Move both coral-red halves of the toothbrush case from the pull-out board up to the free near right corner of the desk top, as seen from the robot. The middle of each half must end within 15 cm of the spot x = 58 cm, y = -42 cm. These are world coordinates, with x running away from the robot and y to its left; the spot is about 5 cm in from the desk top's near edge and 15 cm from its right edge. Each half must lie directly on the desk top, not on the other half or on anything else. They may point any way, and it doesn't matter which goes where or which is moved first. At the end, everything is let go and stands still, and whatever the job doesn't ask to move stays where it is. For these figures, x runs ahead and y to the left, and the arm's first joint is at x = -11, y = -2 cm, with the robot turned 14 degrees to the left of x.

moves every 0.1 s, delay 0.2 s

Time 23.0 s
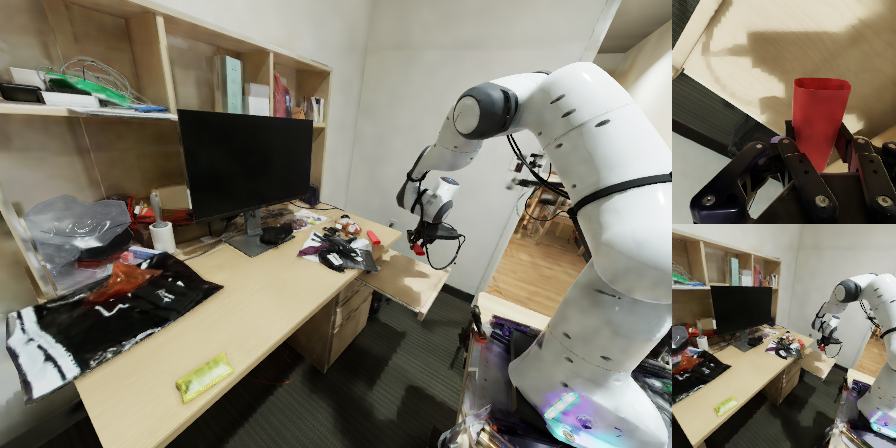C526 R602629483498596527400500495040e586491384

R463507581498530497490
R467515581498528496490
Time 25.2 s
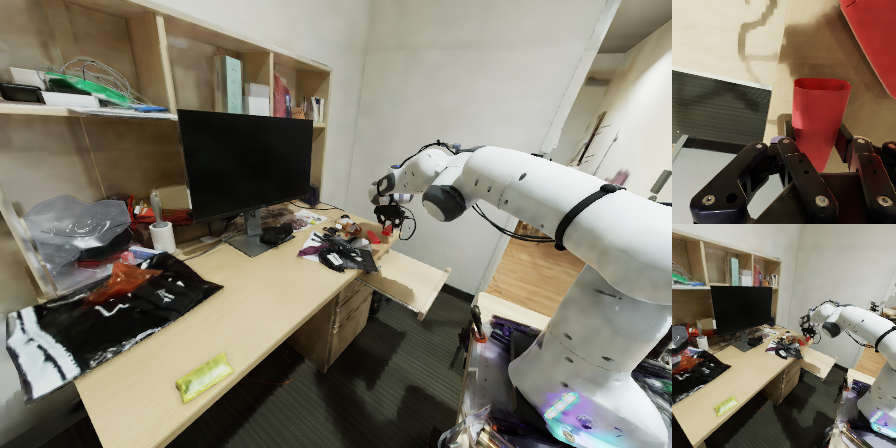C526 R581633524511597522409501541040e584535396

R499515502
R499520502
R500523503
R500520503
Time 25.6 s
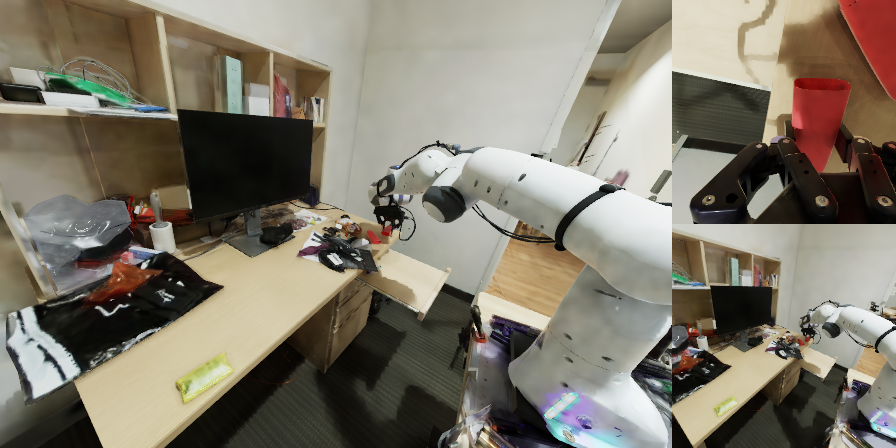C526 R581634524512597522409501541040e584536396

R499515503
R498509503
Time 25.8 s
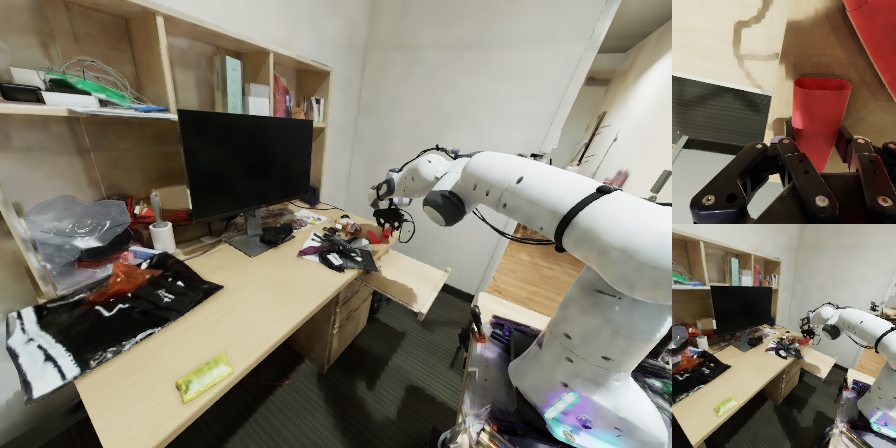C526 R581637524512597522409502542040e585538396

R500500500500500500490
hold
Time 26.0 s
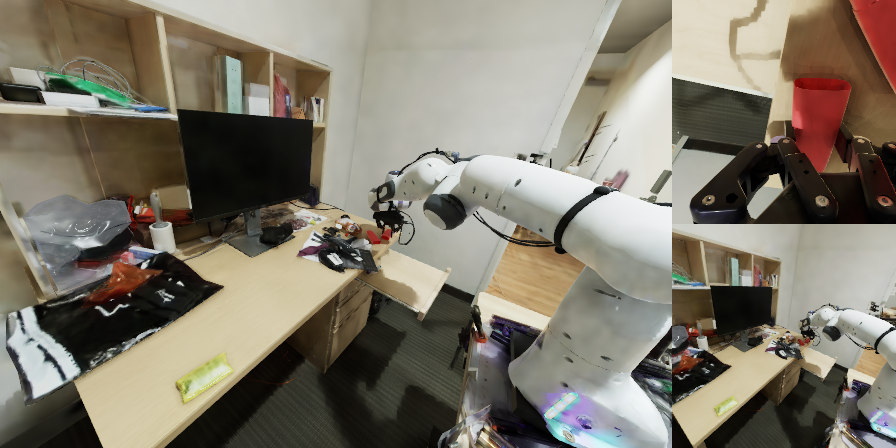C526 R581639524512597522409502541040e586540396

hold
hold
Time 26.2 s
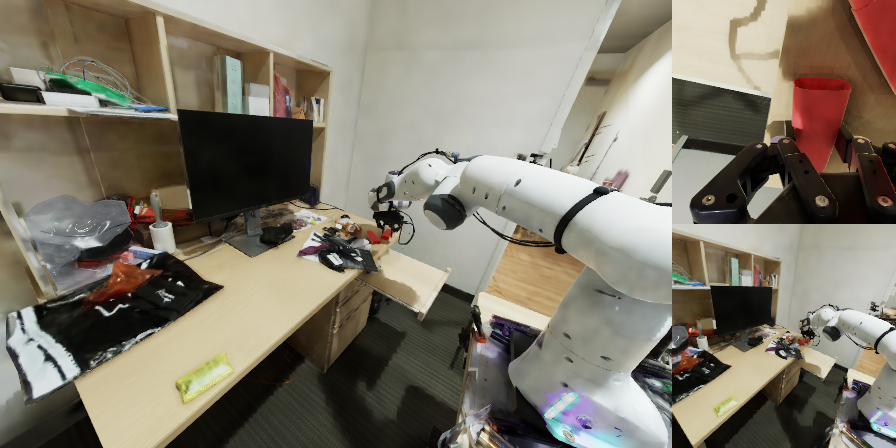C526 R581639525512597522409502541040e586540396

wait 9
R500500499500500500517
R500500499500500500517
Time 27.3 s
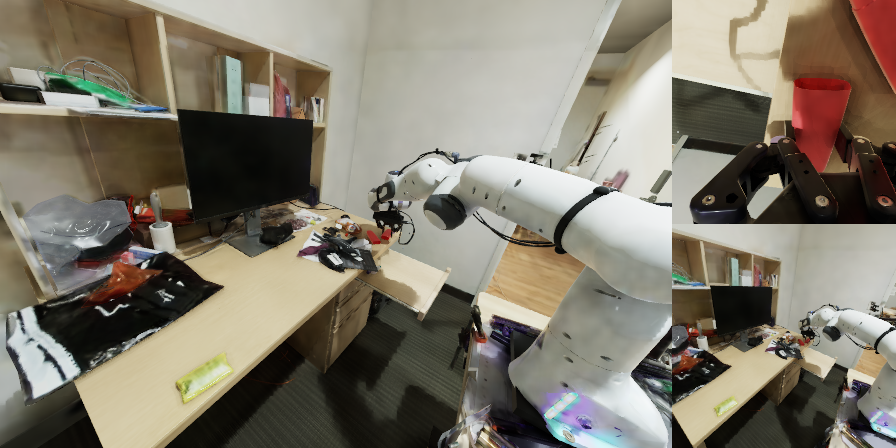C526 R581639525513597522409502541040e586540396

R500499499500500500517
R500498499500500500511
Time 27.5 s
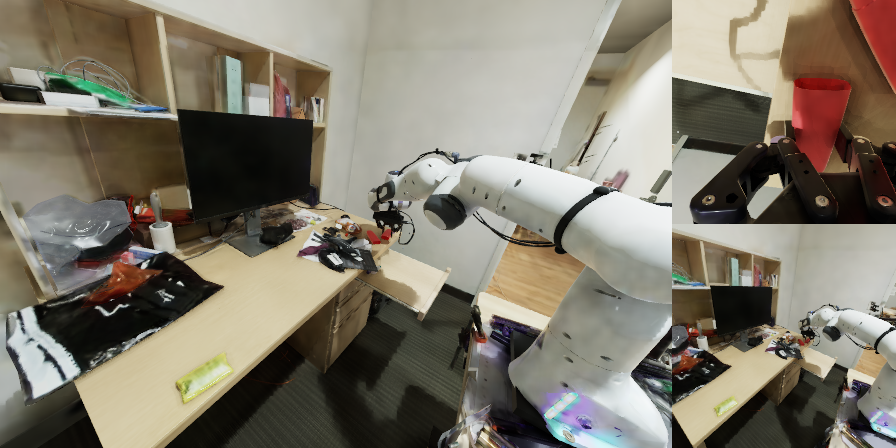C526 R581639525513597522409502541043e586540396

R498486497
R497473494
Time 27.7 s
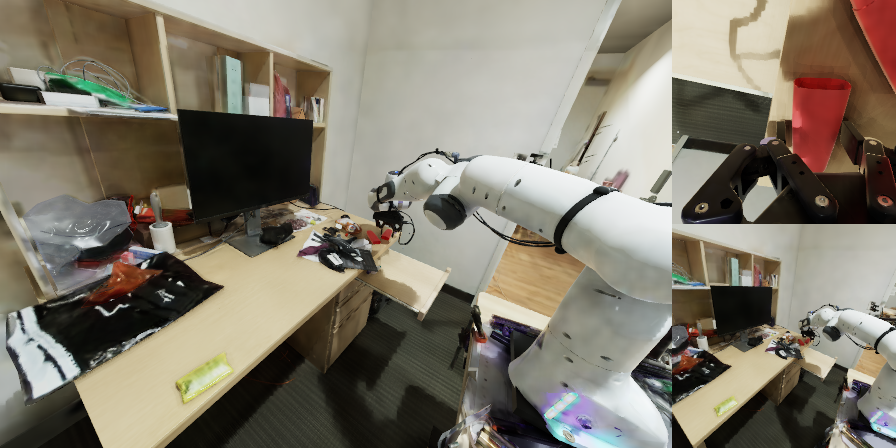C526 R581639524513597522409502541056e586540396

R493450488500500500524
R490430482500500500524
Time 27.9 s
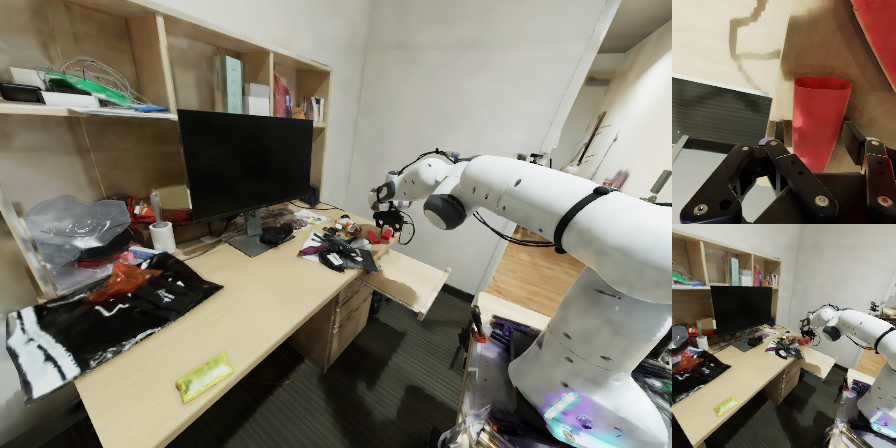C526 R581638524513597522409502542057e585539396

R489430479499499500529
R491438476498498501520
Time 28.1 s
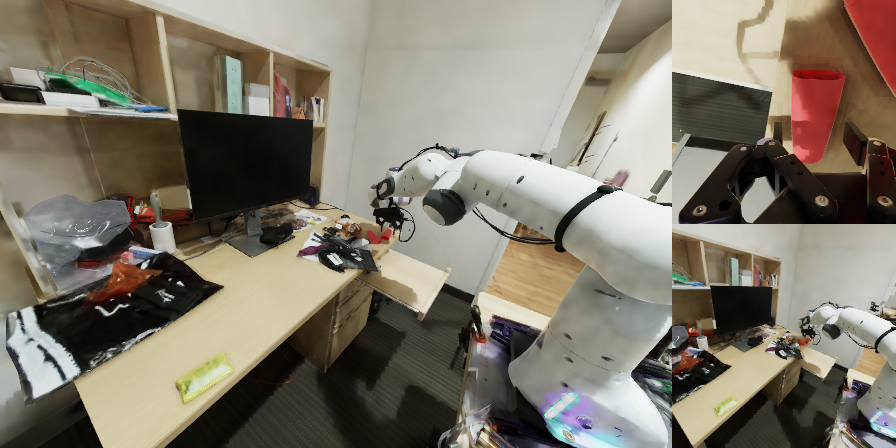C526 R581632525513596523409502542064e583535395

R496462477497498501511
R501482481497498501500
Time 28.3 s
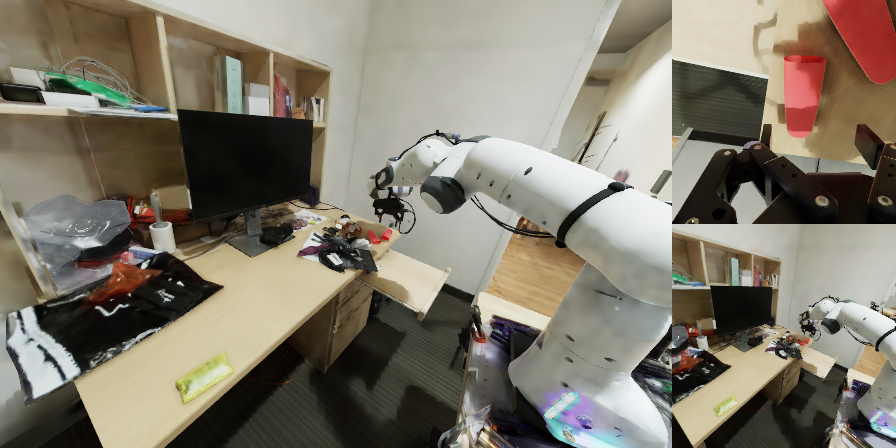C526 R579622524513596524410502543081e580527393

R503495486
R503500490
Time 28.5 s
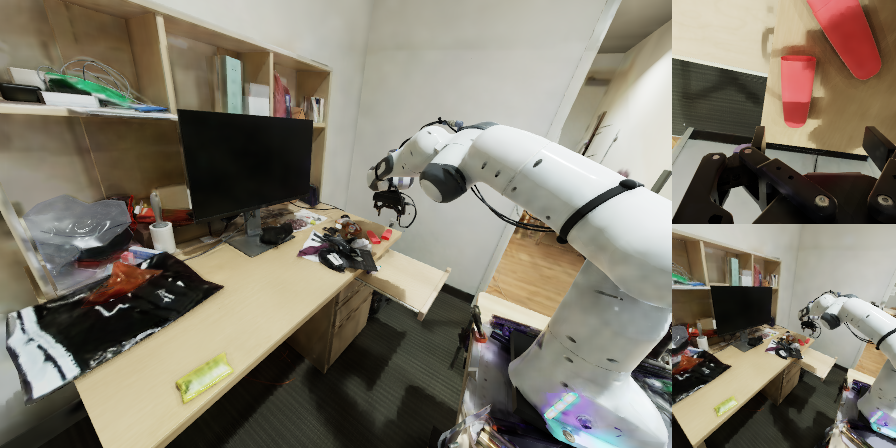C526 R577615522513596523410501543088e577521391

R501500493
R499497495
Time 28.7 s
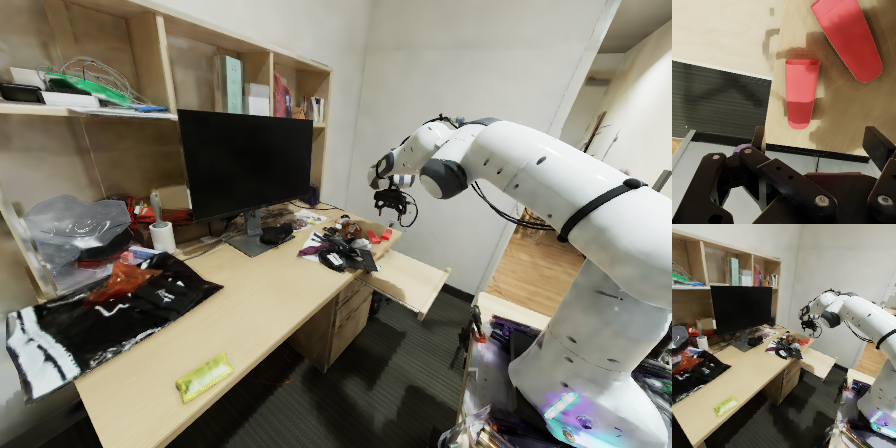C526 R578615520513597522410502543088e577519391

R498495497
R498495499
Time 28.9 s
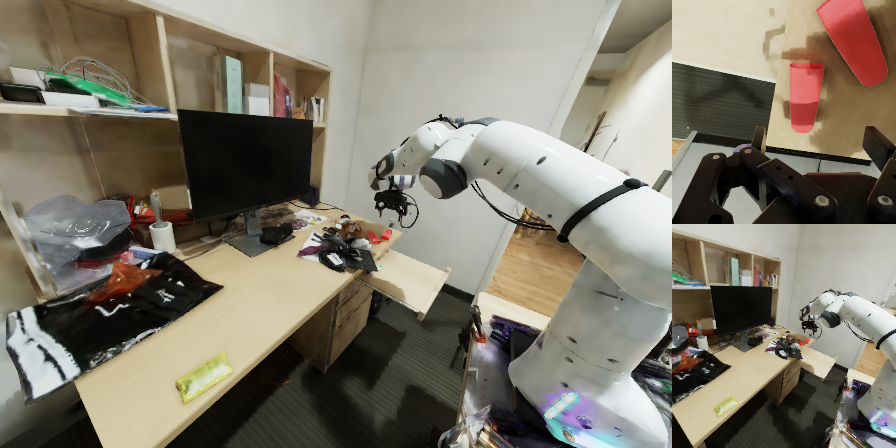C526 R579616519513597521410503543088e576519390

R498496500
R499498501
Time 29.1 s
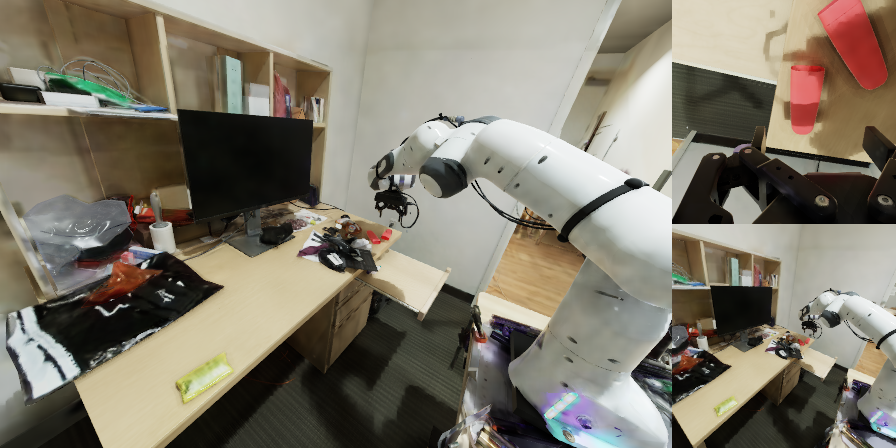C526 R578615518513597521409503542088e576518390

R500501502
R500502502
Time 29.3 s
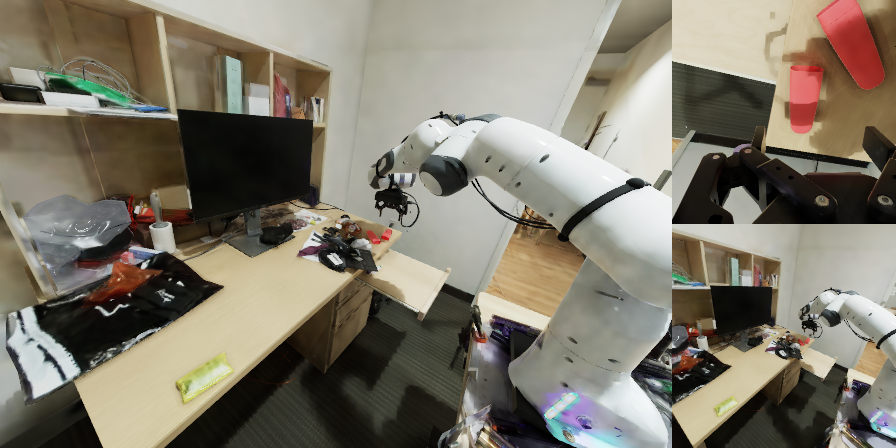C526 R578614518512597521409503541088e576517390

R499502502
R499502502
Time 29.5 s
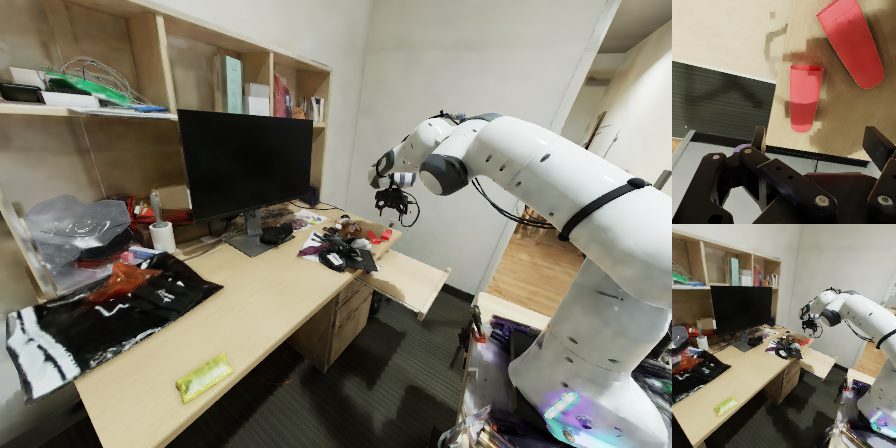C526 R578614518512597521409503541088e576517389

R499501502
R499501502
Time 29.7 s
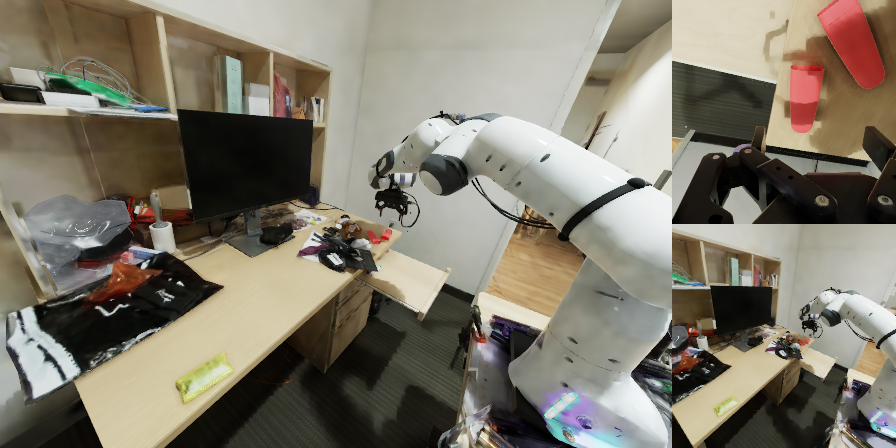C526 R578614518512597522409502541088e576517389

R500501502
R500501502
R500501502
R500501502
R500501502
R500501502
R500501502
R500501502
R500501502
R500501502
R499501502
R499500502
R499500502
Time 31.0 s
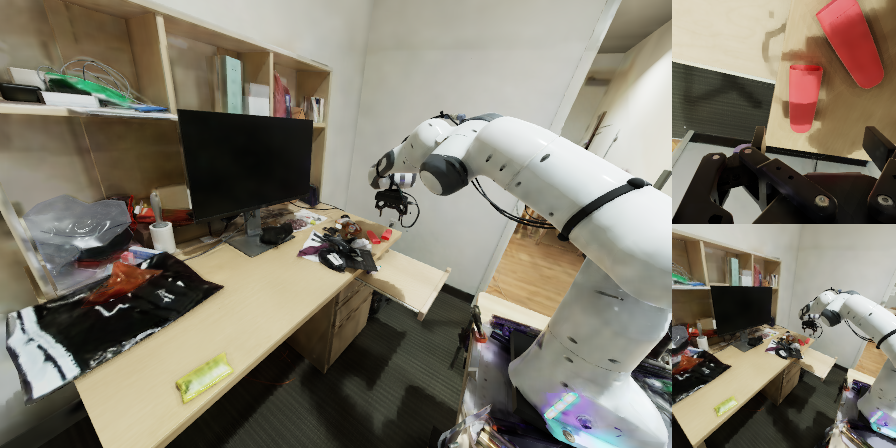C526 R578614518512597522409502541088e576517390

done
